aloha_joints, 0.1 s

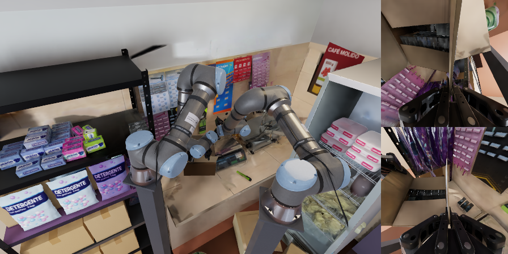R joints -60 -165 -74 -22 132 -72, 621 104 -238, -23 64 -73, 96 28 -6, 4. L joints -105 -150 -130 6 124 53, 372 225 -234, 8 56 -82, -92 -27 -27, 5. Camera -538 -82 748, 77 23 -60, 29 -96 0
[-1.828, -2.613, -2.275, 0.096, 2.170, 0.924, 0.05, -1.051, -2.879, -1.292, -0.389, 2.302, -1.256, 0.04]

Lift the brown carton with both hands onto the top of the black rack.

[-1.840, -2.523, -2.286, -0.005, 2.157, 0.912, 0.00, -1.066, -2.825, -1.329, -0.416, 2.312, -1.274, 0.00]
